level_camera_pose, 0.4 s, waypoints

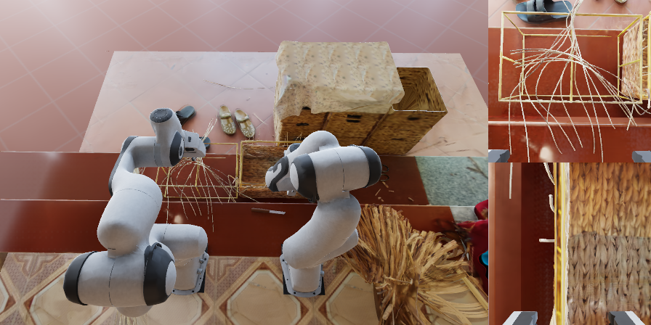R 204 1178 528, 0 100 0, 1 0 100, 47. L -252 938 513, 2 100 1, 100 -2 0, 78. Camera 1385, -1 88 47, 100 1 0
R551795382500600500501500600047 L437735378502600501600498500078

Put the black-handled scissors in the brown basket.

R591787397500600500510500599048
